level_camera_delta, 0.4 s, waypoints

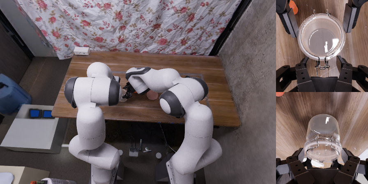R -94 1050 644, -66 75 4, -5 1 -100, 73. L -154 1080 648, 30 95 -6, -14 -1 -99, 52. Camera 1141, 1 85 53, 100 -2 0

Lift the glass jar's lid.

R501512501499500499460 L506495505500501492499
